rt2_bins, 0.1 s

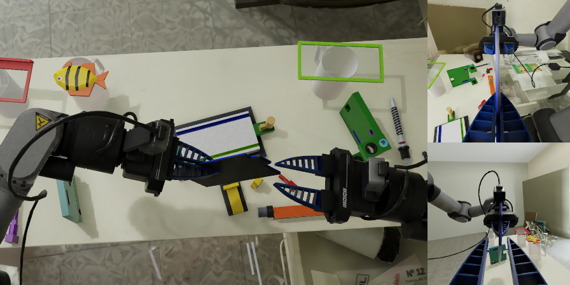R 319 -74 321, 10 96 25, 99 -8 -8, 29. L 334 39 300, -14 -96 -26, -99 12 11, 5. Camera 138 31 1125, 28 1 -96, 2 -100 0

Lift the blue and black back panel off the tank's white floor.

0 129 128 128 129 128 128 182 128 128 128 128 128 128 255
